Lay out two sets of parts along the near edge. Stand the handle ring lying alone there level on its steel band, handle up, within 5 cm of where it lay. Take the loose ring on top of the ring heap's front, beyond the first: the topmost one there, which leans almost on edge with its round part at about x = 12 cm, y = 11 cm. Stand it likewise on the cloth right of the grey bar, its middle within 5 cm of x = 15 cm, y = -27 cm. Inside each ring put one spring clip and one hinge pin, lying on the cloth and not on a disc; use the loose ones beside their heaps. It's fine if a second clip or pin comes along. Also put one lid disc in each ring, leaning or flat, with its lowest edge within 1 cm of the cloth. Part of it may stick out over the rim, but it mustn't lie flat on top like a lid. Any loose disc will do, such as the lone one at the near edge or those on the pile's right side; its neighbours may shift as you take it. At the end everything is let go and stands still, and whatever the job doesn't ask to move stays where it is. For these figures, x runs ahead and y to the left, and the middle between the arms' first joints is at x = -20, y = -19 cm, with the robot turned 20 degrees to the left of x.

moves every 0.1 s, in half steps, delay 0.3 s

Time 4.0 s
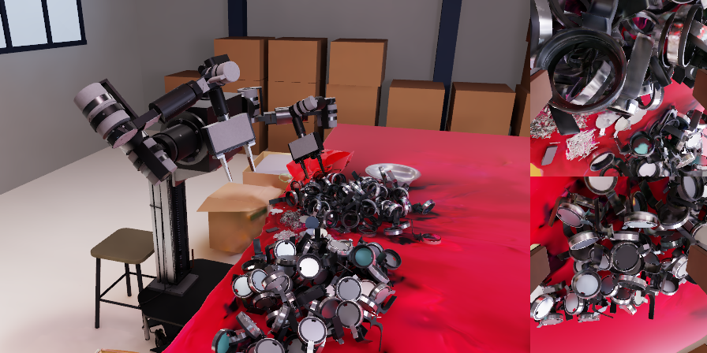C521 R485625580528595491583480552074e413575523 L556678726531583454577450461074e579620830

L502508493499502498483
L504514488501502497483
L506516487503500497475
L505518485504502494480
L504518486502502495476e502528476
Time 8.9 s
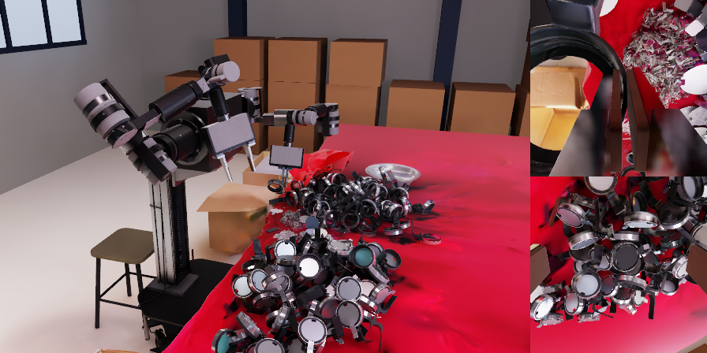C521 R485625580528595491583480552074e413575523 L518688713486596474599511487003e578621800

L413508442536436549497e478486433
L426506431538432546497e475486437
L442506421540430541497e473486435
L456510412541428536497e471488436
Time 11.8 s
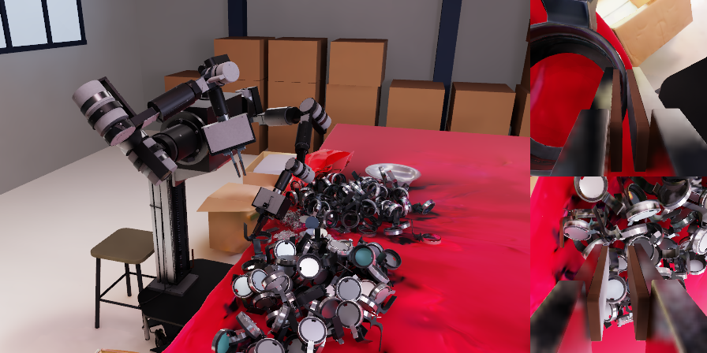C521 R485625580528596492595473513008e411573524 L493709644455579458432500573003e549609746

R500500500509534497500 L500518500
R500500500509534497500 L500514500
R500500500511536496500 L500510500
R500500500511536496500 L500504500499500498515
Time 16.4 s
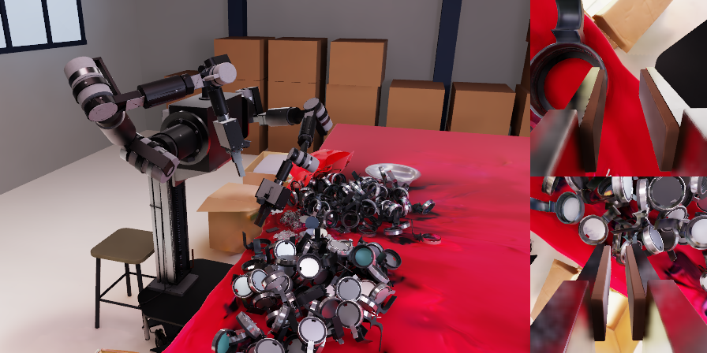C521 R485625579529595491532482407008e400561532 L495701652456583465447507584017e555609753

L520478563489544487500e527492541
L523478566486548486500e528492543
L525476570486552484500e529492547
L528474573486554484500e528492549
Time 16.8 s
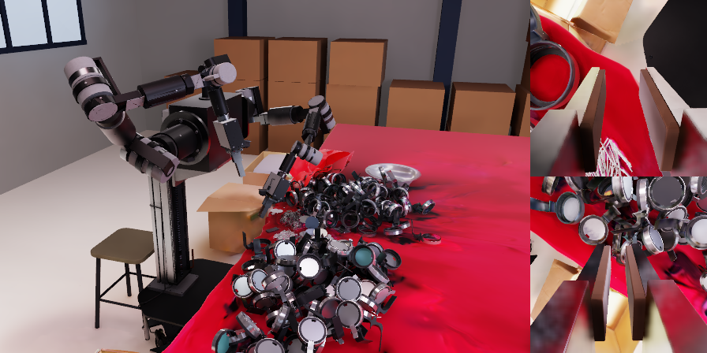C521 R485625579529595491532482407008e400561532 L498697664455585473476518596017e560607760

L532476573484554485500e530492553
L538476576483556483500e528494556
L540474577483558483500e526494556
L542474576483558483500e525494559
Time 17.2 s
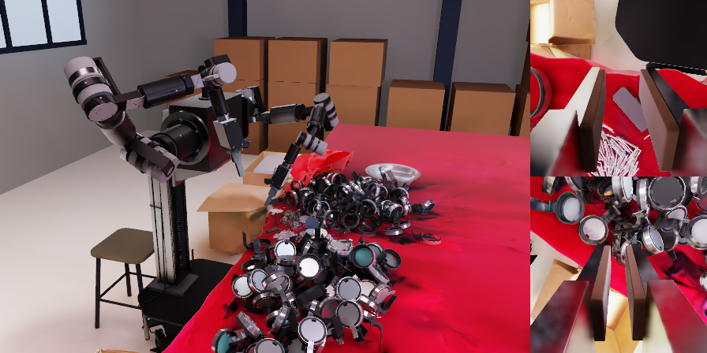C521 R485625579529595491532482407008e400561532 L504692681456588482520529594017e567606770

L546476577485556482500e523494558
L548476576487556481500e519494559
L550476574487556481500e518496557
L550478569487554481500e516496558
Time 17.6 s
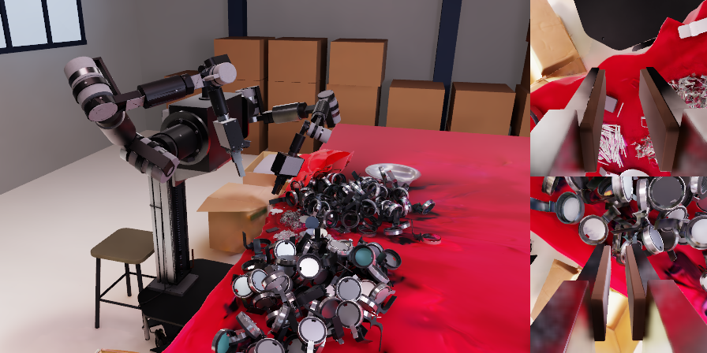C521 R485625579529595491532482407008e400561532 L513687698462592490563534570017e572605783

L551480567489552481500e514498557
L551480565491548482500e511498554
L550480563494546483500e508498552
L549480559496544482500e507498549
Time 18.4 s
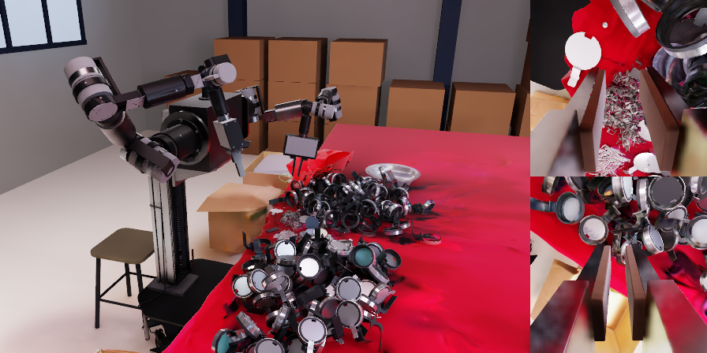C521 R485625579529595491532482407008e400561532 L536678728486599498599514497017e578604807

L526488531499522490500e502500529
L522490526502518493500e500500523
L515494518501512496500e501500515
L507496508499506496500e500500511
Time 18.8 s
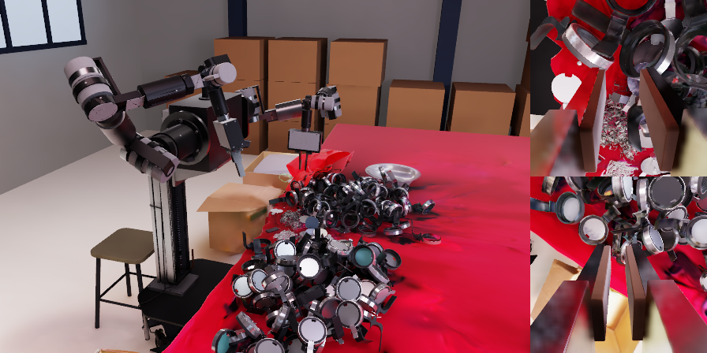C521 R485625579529595491532482407008e400561532 L544675737496600499597503474017e579604815

L501498504e501500502
hold
hold
hold
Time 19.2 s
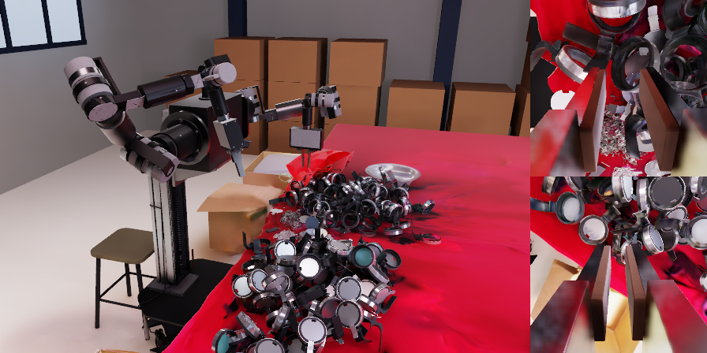C521 R485625579529595491532482407008e400561532 L547673741500600500594500467017e579604818

hold
R504504501499502503500e510496503
R520516503498506505500e536490506
R542534511496510508500e572486511
R559554522495514510500e606486517
R570576535496518512500e638494525
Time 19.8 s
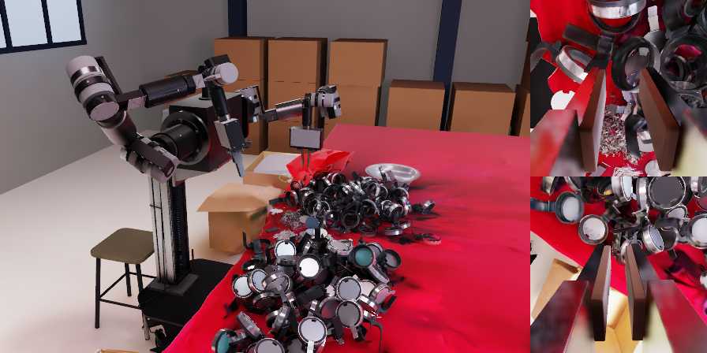C521 R486626580527596490531482407008e404560533 L546673741500600500594500467017e579604818

R576600552496518512500e662512531
R575622573498514513500e680536540
R568640595503514514500e686564551
R554652615505514513500e683590560
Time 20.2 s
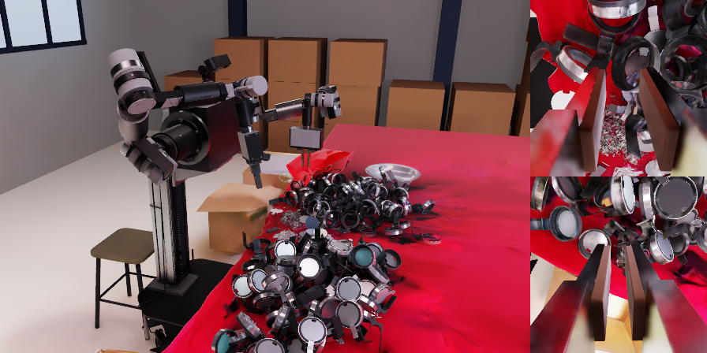C521 R500640585519597484520481404007e429559537 L546673741500600500594500467017e579604818

R533658635509510514500e671614569
R511656649511508513500e650628574
R490646656513510512500e626636580
R476622647515510512500e592626573
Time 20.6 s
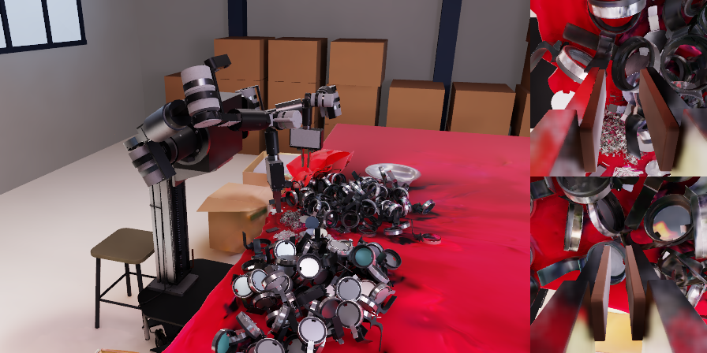C521 R514670607508599485510484402007e467574549 L546673741500600500594500467017e579604818

R469596628514506510500e565608564
R471566597512506509500e541582549
R480536556508504506500e521548529
R490514520e507518508
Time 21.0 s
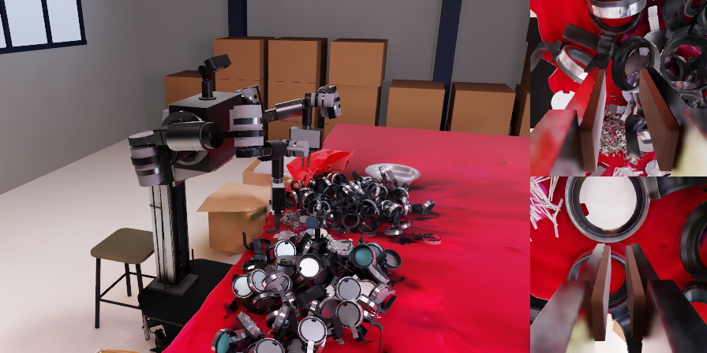C521 R512699639499600495503495400007e492599564 L546673741500600500594500467017e579604818

R497502503
hold
hold
hold
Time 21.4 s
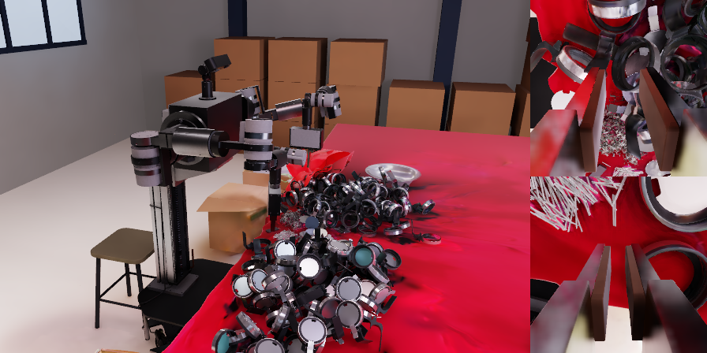C521 R509706650496600500501500400007e497610570 L546673741500600500594500467017e579604818

R501510502506500500495
R502518506515502499495
R501512502511502500500
R500510500509500501500
R501516504513500500500
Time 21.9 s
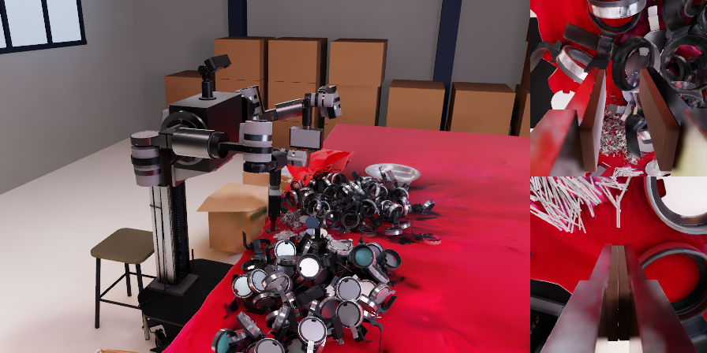C521 R509707650496600504500504400000e496611568 L546673741500600500594500467017e579604818

R501516502513500500500
R498514501511500500500
R500514500508502499500
R500512500506502500500
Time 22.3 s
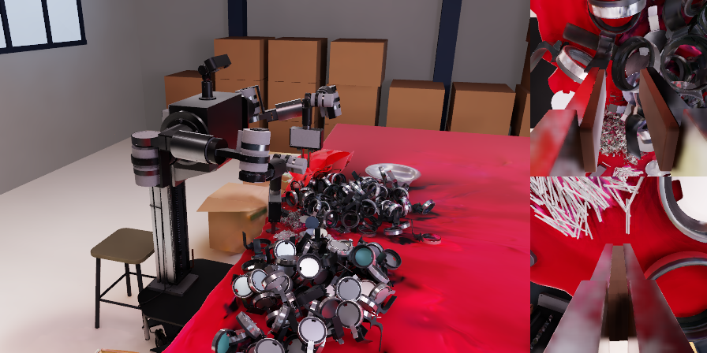C521 R509710651497599513500513401000e493616562 L546673741500600500594500467017e579604818

R501510502506500500500
R501506502
R498506501
R500508500
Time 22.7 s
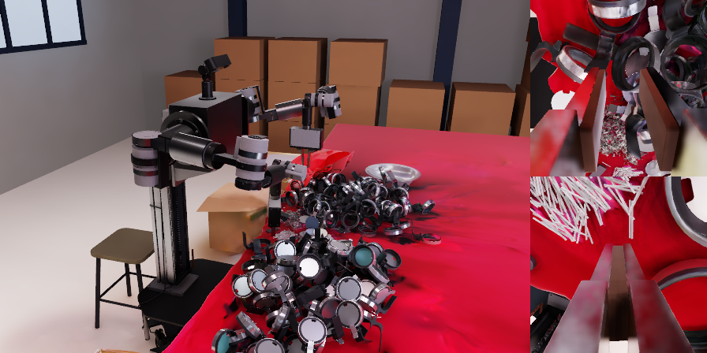C521 R510713651497598519499519402000e491619558 L546673741500600500594500467017e579604818

R499508498
R500508500
R500508500
R500506500
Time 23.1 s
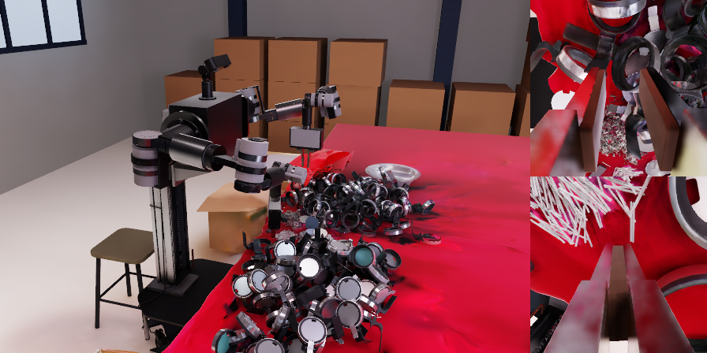C521 R510714651497598520499520402000e491621558 L546673741500600500594500467017e579604818

R500504500
R500504500503500501500
R500504500
R500506500
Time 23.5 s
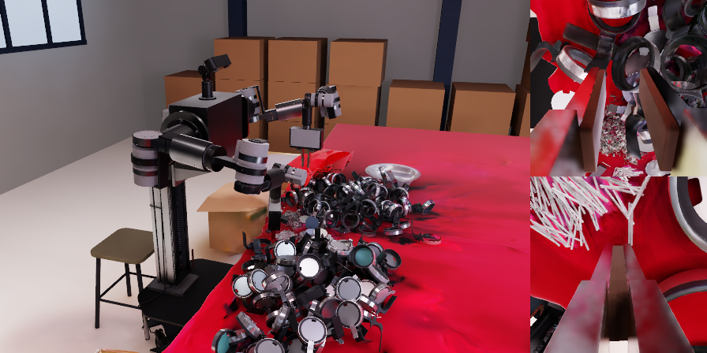C521 R510716651497598520499520402000e491622558 L546673741500600500594500467017e579604818

R500506500
R498504501
R498504501
R500506500
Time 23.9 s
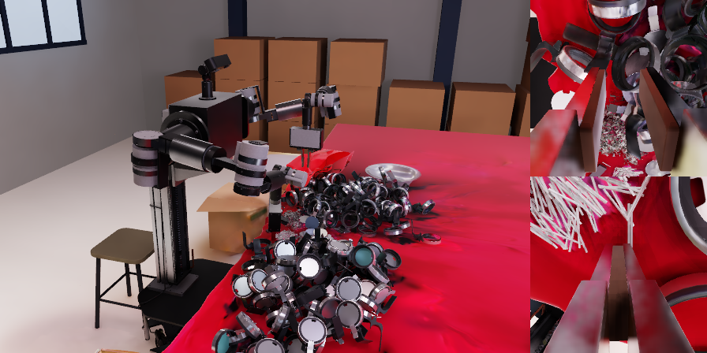C521 R510717652497598521499521402000e490623557 L546673741500600500594500467017e579604818

hold
R500502500
R500504500
R500504500
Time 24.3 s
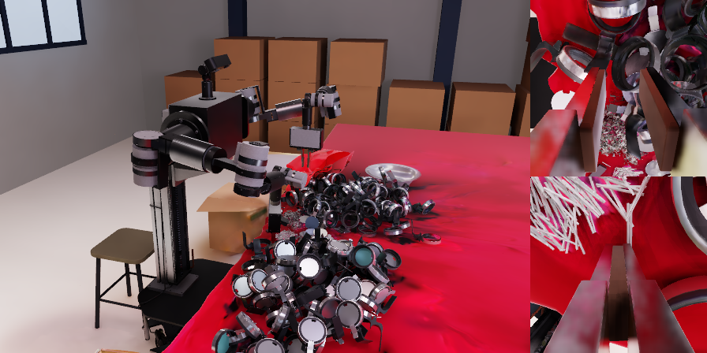C521 R510718652497598521499521402000e490624557 L546673741500600500594500467017e579604818

hold
hold
hold
hold
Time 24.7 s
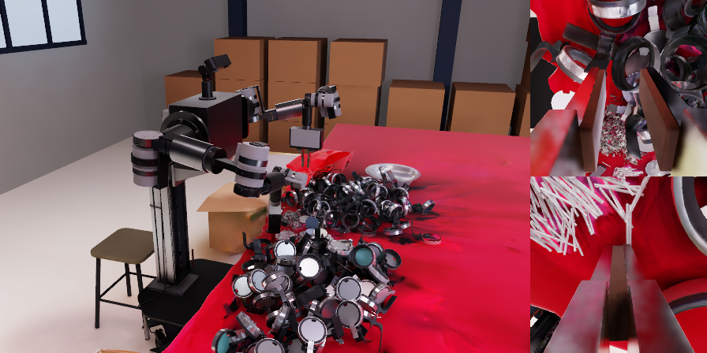C521 R510718652497598521499521402000e490624557 L546673741500600500594500467017e579604818

R496500499
R491500499
R487500500
R485500501
R487498498
R489496498
R495488498494500500506
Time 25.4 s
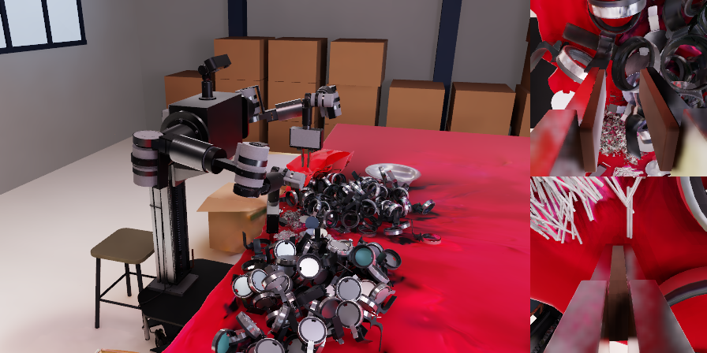C521 R507718652497598521499521402000e490624557 L546673741500600500594500467017e579604818

R499480498487500500506
R502476499481500500507
R503476497478500499506
R504478499480500499505
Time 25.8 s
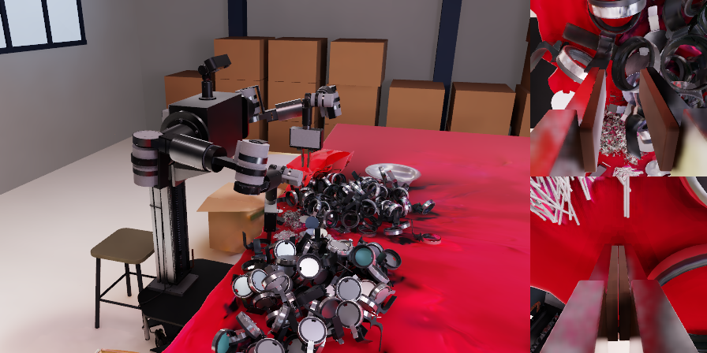C521 R505717651496598518499518402001e491621559 L546673741500600500594500467017e579604818

R502480499481500500500
R500490500490500501500
R501498502
hold
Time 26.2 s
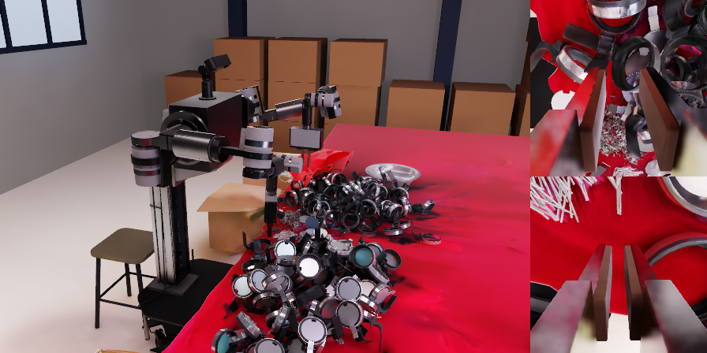C521 R506712650496600502499502400007e496614568 L546673741500600500594500467017e579604818

hold
hold
R507504502511498500495
R512506504521496499495
R506504500513498500500
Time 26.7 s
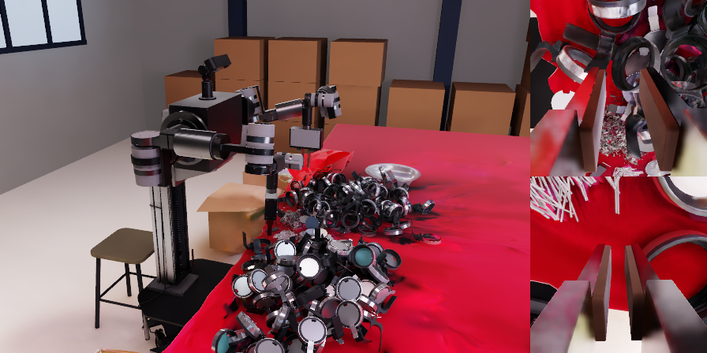C521 R506711650496600499499499400007e497613570 L546673741500600500594500467017e579604818

R506506500511500500500
R510508503516498498500
R509508501515498499500
R506506500511500500500
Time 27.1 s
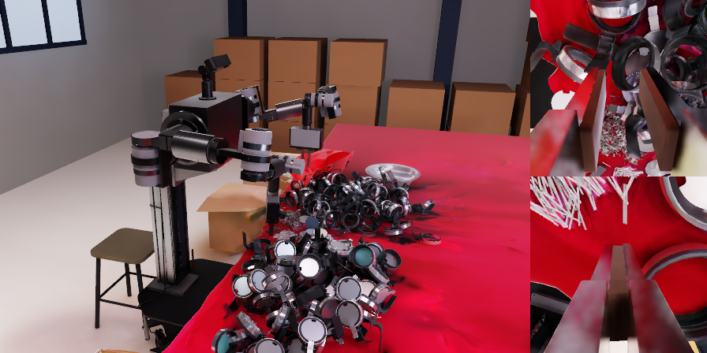C521 R508712651496599510501510401000e494616564 L546673741500600500594500467017e579604818

R502506499
R500508500
R500508500
R502508499503498501500
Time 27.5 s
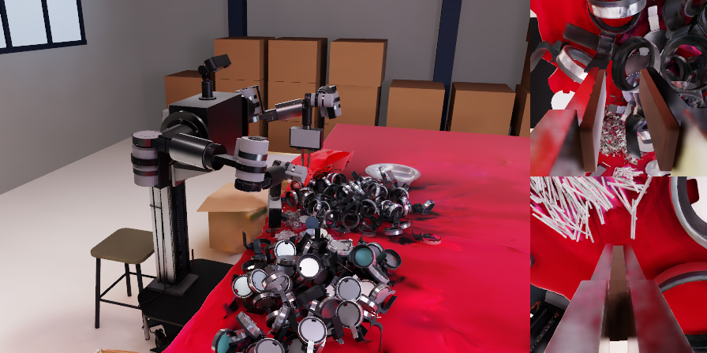C521 R509713651496598519502520402000e491620558 L546673741500600500594500467017e579604818

R502506499
R500506500
R500506500
R500504500
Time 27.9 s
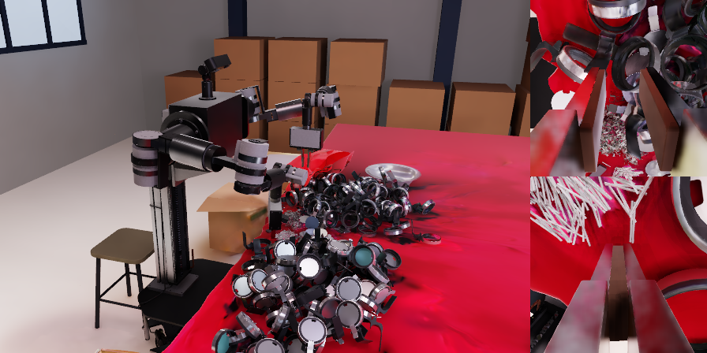C521 R509715651496598521503521402000e491622557 L546673741500600500594500467017e579604818

R500504500
R500504500
R500504500
R500506500
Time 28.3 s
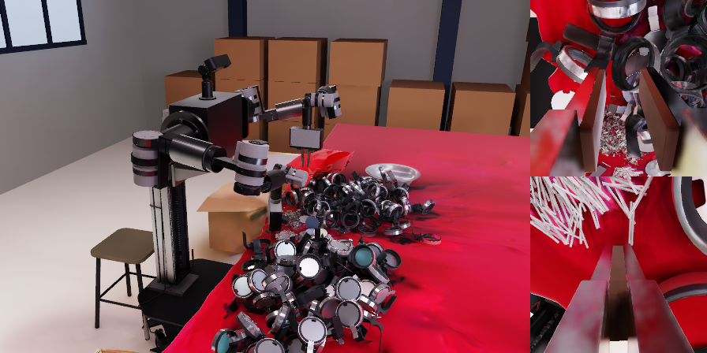C521 R509716651496598521503521402000e490623557 L546673741500600500594500467017e579604818

R500506500
R500504500
hold
R500504500
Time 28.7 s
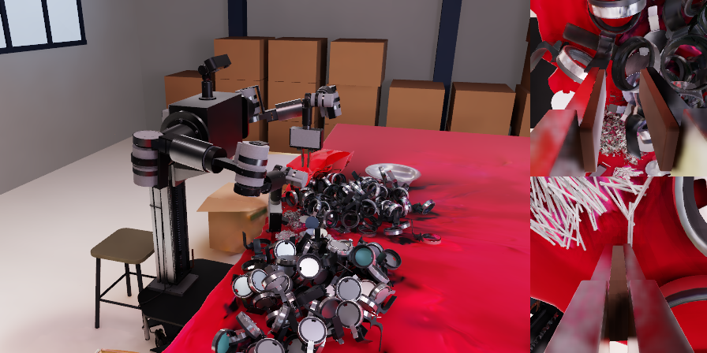C521 R509717651496598521503521402000e491623557 L546673741500600500594500467017e579604818

R500506500
R500504500
hold
hold
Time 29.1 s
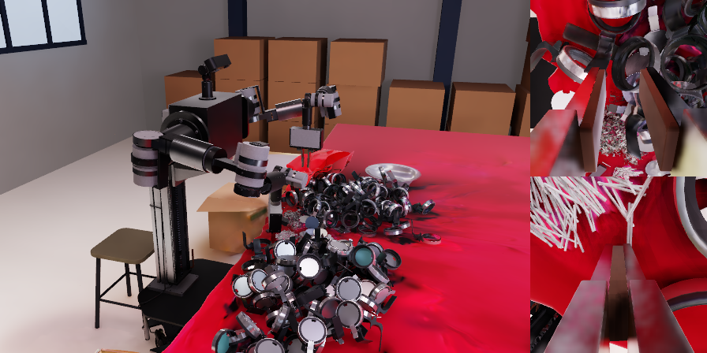C521 R509718651496598521503521402000e491624557 L546673741500600500594500467017e579604818

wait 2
R496500499
R491500499
R489500500
R487500500
R487498500
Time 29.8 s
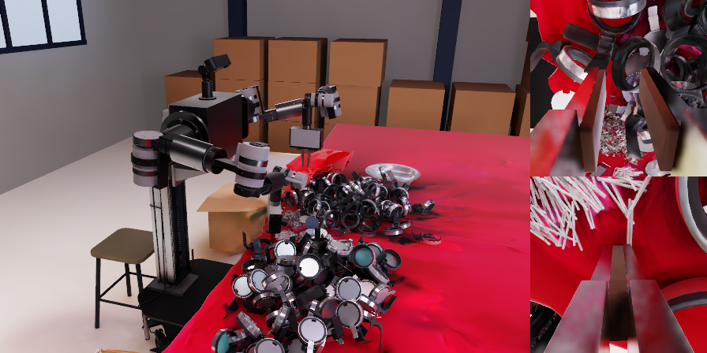C521 R509718652496598521503521402000e490624557 L546673741500600500594500467017e579604818

R487496498
R493488498494502500506
R501480497489502500506
R504476499483500500507
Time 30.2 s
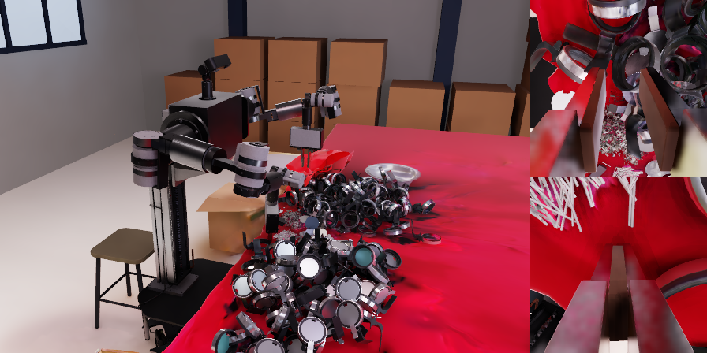C521 R506718652496598521503521402000e491623558 L546673741500600500594500467017e579604818

R503476497477500500506
R504478499478498499505
R502482499482498498500
R500490500491500499500
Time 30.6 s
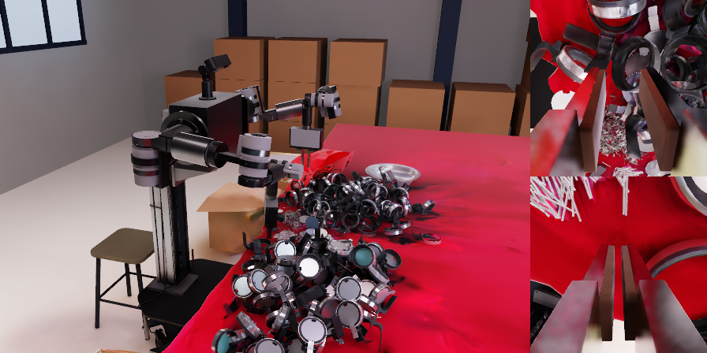C521 R506714650496599510502510401004e494618563 L546673741500600500594500467017e579604818

hold
hold
hold
R506506500
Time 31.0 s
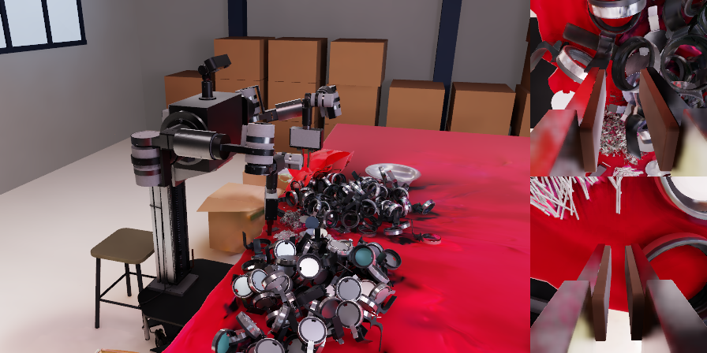C521 R506711650496600499503500400007e497613571 L546673741500600500594500467017e579604818

R513512500
R508512499
R504512499500502500500
R504512499
R504512501
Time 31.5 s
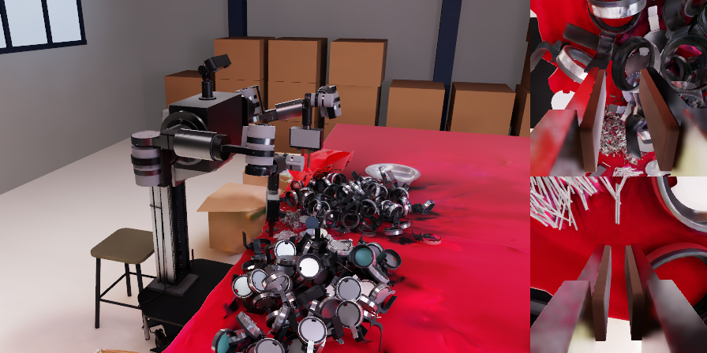C521 R507712650496600499503500400007e498614571 L546673741500600500594500467017e579604818

R503512501
R500510500
R500510500
R500508500
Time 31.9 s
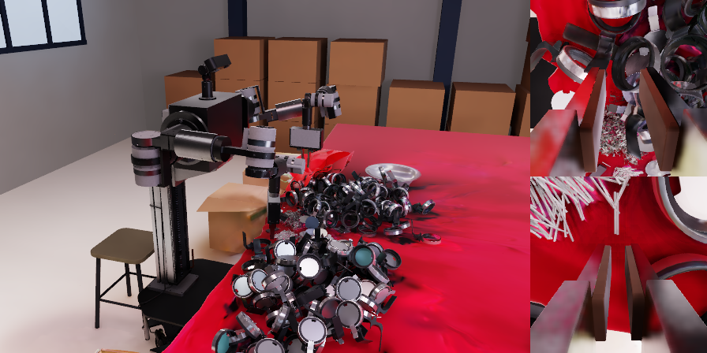C521 R508715650496600500502500400007e498616571 L546673741500600500594500467017e579604818

R500508500
R500508500
R500506500
R500504500
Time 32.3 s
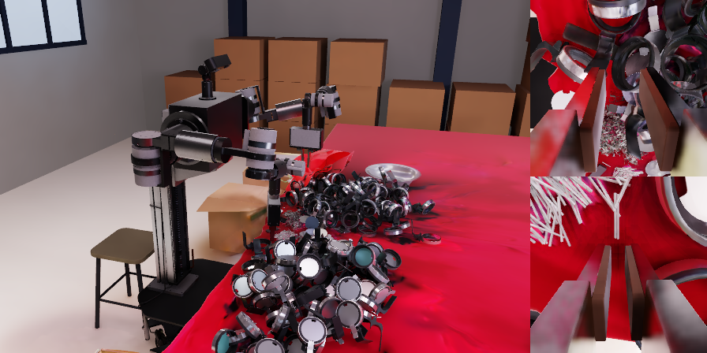C521 R508717650496600500502500400007e498617571 L546673741500600500594500467017e579604818

R500504500
R500504500
R502502499
R504502501
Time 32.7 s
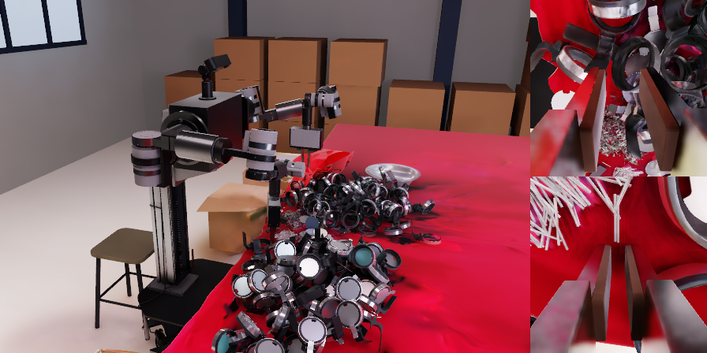C521 R509718650496600500502500400007e498618572 L546673741500600500594500467017e579604818

R504500501
R504500501
R504500501
hold
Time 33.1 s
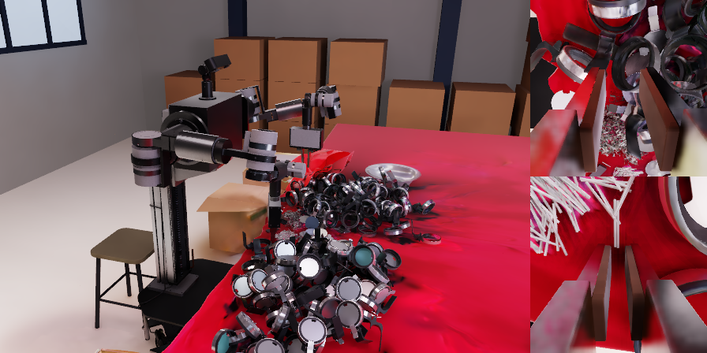C521 R509719650496600499502500400007e498618572 L546673741500600500594500467017e579604818

R502502499
R504502501
R504502501
hold
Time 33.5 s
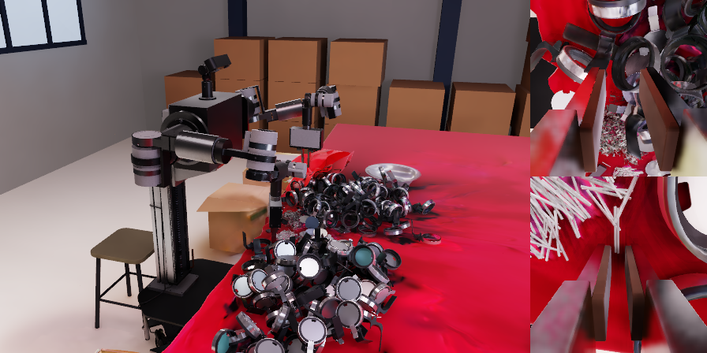C521 R510719650496600499502500400007e498618572 L546673741500600500594500467017e579604818

hold
hold
hold
hold
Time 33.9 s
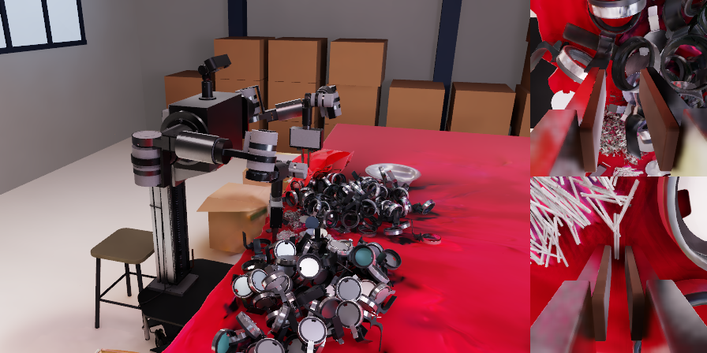C521 R511719650496600500502500400007e498618572 L546673741500600500594500467017e579604818

hold
R500502500
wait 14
R502500499500500500495
R500500500500500500495
R500500500
hold
hold
R494498500
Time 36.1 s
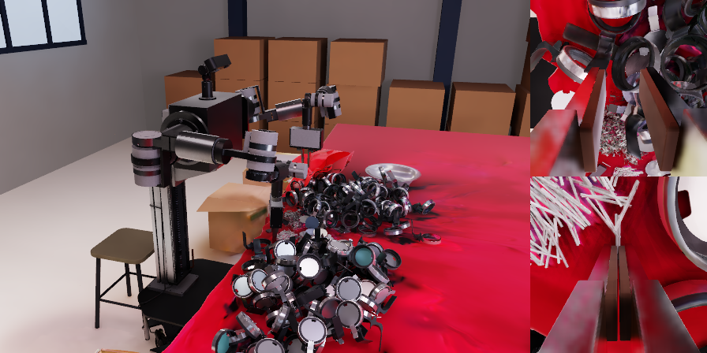C521 R511719650496600499502500400001e498618572 L546673741500600500594500467017e579604818

R490496501
R488498502
R486498503
R490498501
R494490500
R494482500
